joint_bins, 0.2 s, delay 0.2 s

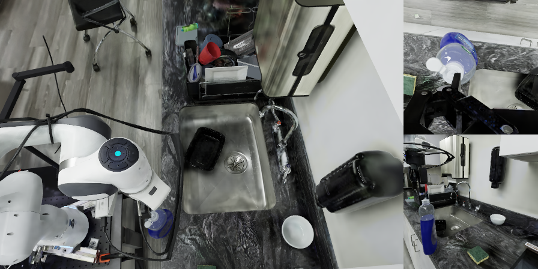R joints 1 -32 1 -144 1 110 -1, 369 18 297, -3 1 -100, -3 100 2, 86. Camera 515 -189 1085, 5 45 -89, 99 -12 -1

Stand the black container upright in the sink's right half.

131 139 131 133 127 134 123 217
